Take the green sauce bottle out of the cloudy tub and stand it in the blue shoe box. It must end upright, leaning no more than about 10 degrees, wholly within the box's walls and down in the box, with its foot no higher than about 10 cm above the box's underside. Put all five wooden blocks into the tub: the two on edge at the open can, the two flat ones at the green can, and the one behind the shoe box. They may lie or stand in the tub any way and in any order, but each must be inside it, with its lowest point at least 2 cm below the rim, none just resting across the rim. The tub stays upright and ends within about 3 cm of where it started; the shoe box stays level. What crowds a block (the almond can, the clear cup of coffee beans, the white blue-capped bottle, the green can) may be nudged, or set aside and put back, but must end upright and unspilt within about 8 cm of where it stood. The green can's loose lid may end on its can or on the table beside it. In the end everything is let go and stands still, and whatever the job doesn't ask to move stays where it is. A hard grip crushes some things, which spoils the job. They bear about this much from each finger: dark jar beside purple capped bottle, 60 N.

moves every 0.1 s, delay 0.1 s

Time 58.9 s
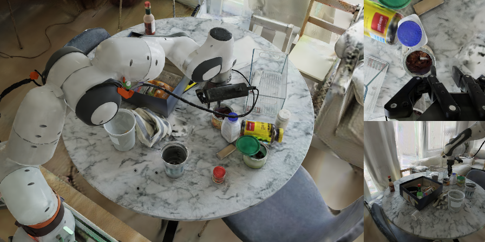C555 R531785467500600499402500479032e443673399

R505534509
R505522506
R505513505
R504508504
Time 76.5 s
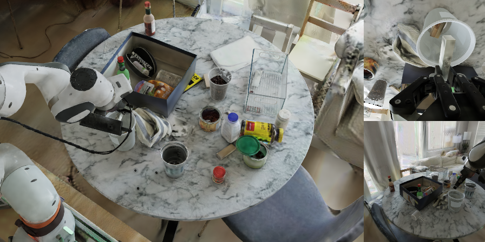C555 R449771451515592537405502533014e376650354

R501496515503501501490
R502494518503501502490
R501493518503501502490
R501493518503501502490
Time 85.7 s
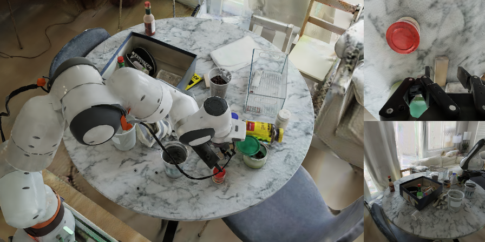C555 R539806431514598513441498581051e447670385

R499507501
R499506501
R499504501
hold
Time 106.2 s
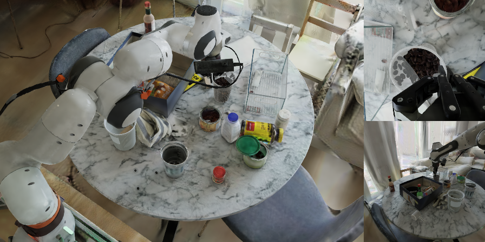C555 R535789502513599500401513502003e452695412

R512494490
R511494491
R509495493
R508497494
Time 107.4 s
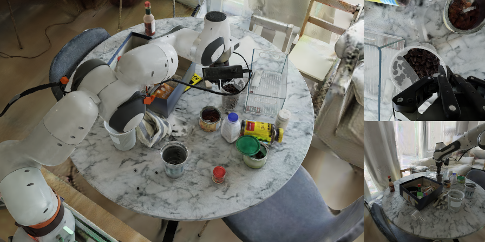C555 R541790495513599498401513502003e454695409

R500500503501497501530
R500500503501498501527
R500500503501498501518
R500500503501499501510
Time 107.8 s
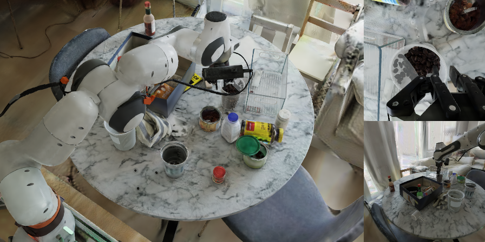C555 R541790495513599498401513501028e454695409

R500500502
hold
hold
hold
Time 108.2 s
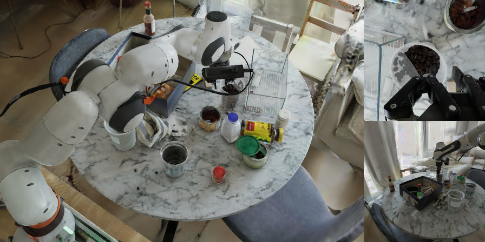C555 R541790496512599499401512500033e454696409

hold
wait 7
R499489498
R497477497
R493463506503499502500
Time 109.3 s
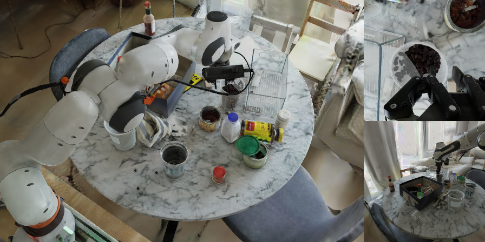C555 R541790496512599499401512500033e454696410

R488451514505497503500
R478462537510494506513
R470479556514491509513
R470510555514491509513
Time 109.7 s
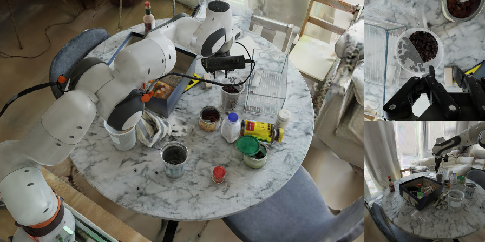C555 R538779503509599507400509498041e453694410

R477537547512492508500
R489554530508495505500
R499559520507498502500
R504553513505499501500
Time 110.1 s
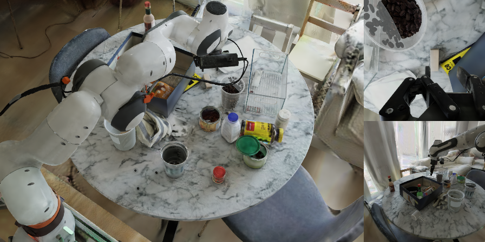C555 R530787514500599515400502491050e454700413

R505545510505500500500
R505535509504500499500
R505528509504500498500
R505522508503500498500
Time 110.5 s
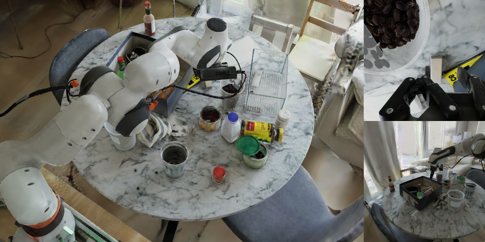C555 R530802515499599517400500491050e456708415

R505518507503500498500
R505511506502500498500
R506505505502500498500
R506501505502500498500
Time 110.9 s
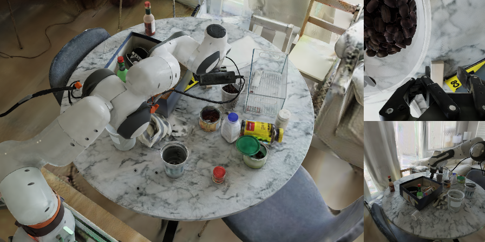C555 R530808516498598518400500491050e456712415

R506499504502500498500
R505498504502500498500
R504499503
R504500503
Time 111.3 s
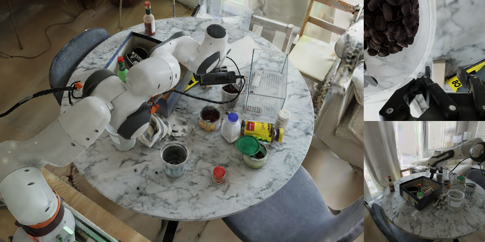C555 R530808517499598518400500491050e456713416

R502500502
hold
hold
hold
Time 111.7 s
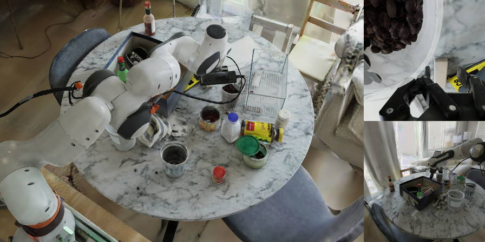C555 R531808517500598520400502491050e456713416

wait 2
R500506500
R501510502500499500500
R501512503
R502511504
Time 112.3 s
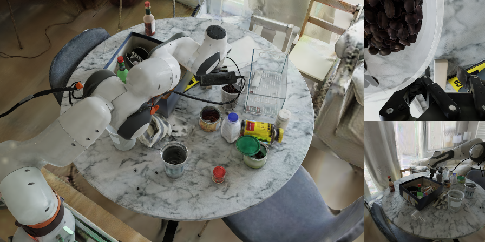C555 R531809517500598519400501491050e456714416

R503510503
R503509503
R503508502
R503509502
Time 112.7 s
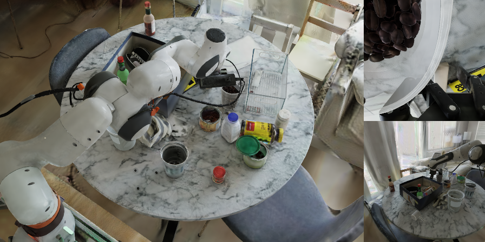C555 R531813518499598519400501490050e456716416

R503506502
R503504502
R503501502
R503499502
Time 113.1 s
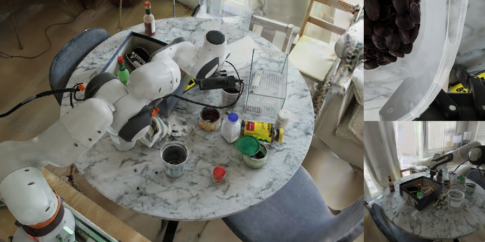C555 R531815518499598519400501490050e456717417

R502499501
hold
hold
hold
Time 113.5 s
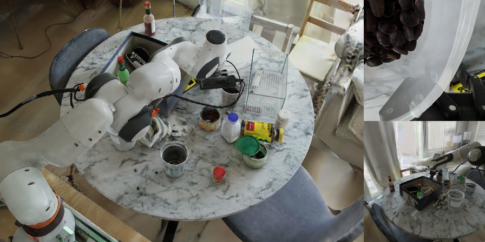C555 R531815518500598520400502490050e456718417

hold
hold
R499500499500499500460
R499500499500499500460
R499500499500500500460
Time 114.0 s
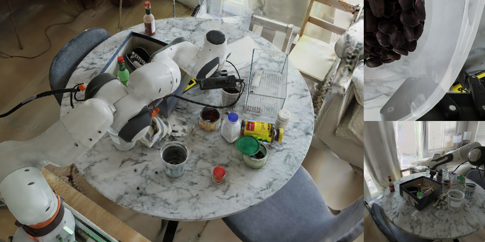C555 R531815518500598520401502490037e456718417

R499500499500500500463
R499500499499500500472
R499500499499500500474
R499500499499500500474
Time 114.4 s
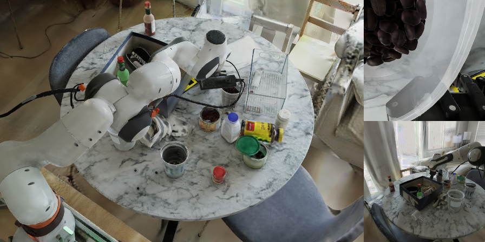C555 R531815518500598520401502490026e456717417

R499500499499500500474
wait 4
R498487497
R497474495
R498455494
R497439492
R494427489
R491423486499502502490
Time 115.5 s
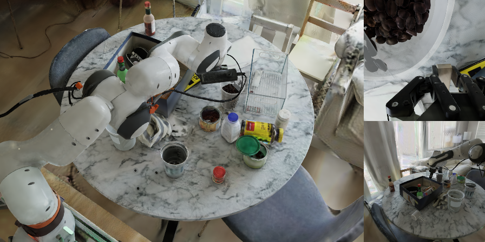C555 R532805519502598520401504489026e455713416

R479426477498505503490
R468430469496507504490
R450444455494510505490
R436455443492513506490
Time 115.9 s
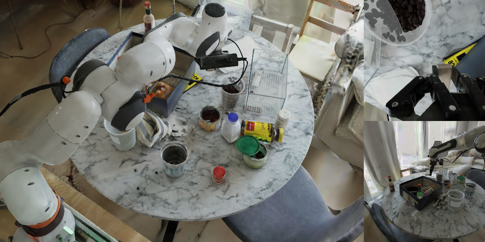C555 R530784516503598518400504492026e452697412

R423469432490516506490
R416478423489517506490
R412483419489518505490
R412485418490518504490
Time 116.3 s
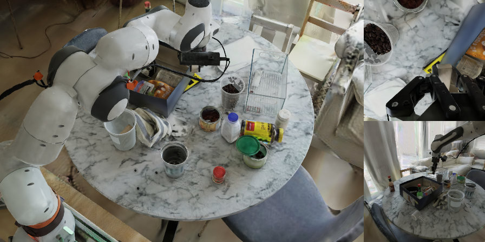C555 R509774500499600506400498508026e441675403

R413485418490519503490
R414484420491519502490
R415484422491518501490
R414484424491518501490
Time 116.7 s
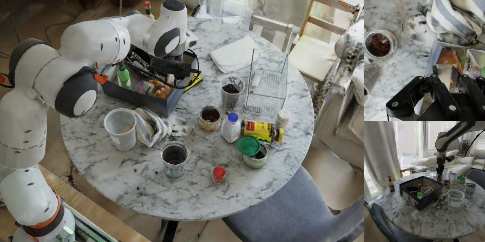C555 R487771480495600495403496525026e425659392

R414484425491518501490
R414484426491518502490
R418485429491517502490
R422487433492516501490
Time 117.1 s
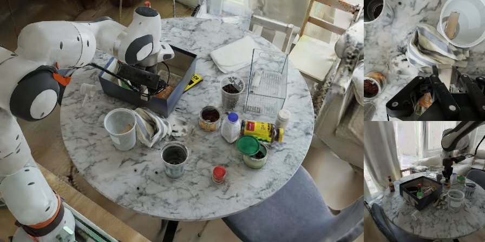C555 R464767460490599486409497541026e408651381

R433492442493514500490
R442497451494512500490
R459507466496509500490
R473516478498506500490
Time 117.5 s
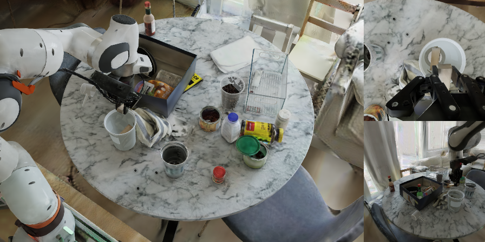C555 R449766447487597480414499551026e395648372

R484515488499504500490
R491511496501503499490
R495506502502502499490
R496503504502502499490
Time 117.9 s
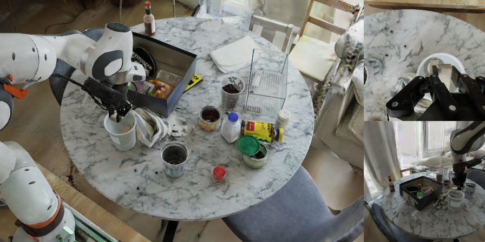C555 R445769442486596478415500553026e392648370

R496503504502502499490
R496503504502502499490
R497502503
R498501501
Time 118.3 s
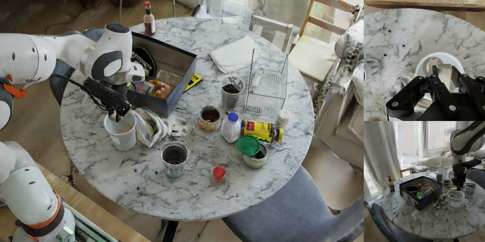C555 R444770443486597479416499554026e392648370

hold
hold
hold
hold
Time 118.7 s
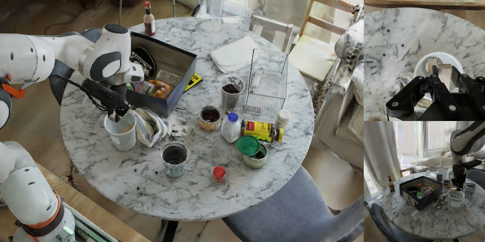C555 R443770443486597480416500555026e391648370

hold
hold
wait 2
R500509501
R500517501
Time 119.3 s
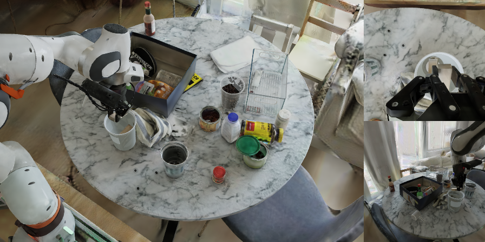C555 R444770443487597480417500555026e391648370

R500528501
R501537501
R501540501
R502541501
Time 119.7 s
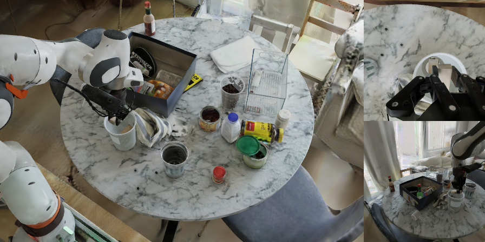C555 R443776443487597481416500555026e393648371

R503536502
R504532502
R504527502
R504523501
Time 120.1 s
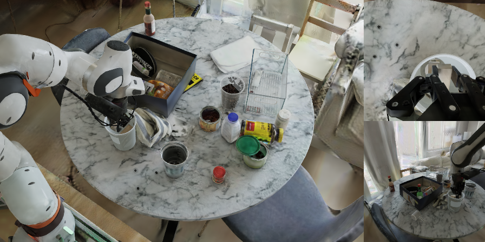C555 R443786443486597482417498555026e399648376

R504516501
R504511501
R504507501
R504505501
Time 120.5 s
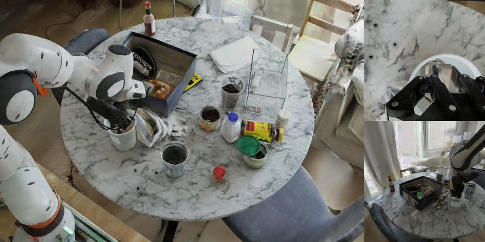C555 R443789443485597481417498556026e401649378

R504504500
R504504500
R503504501
R502503502
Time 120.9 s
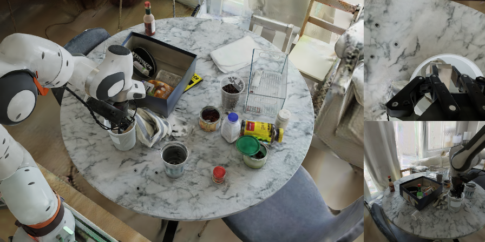C555 R443790443486597480417499555026e402649378

R502501502
R502500502
R501499502
hold
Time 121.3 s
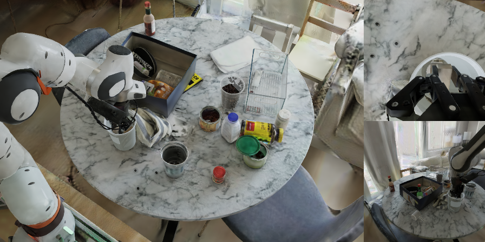C555 R444791443487597480416500555026e403649379

hold
hold
R499499498
R499499498
R499499498
R499499498
R499499498
R499499498
R499499498
R499499498
R499499498
R499499498
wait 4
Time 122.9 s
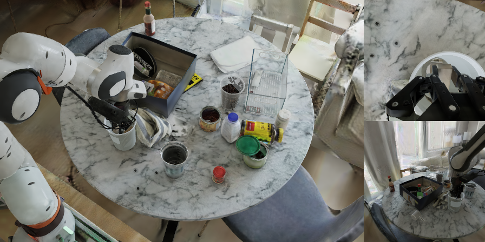C555 R444791443486597480416500555026e403649379

hold
R500499500500499500514
R500499500500499500506
R500500500500499500506
hold
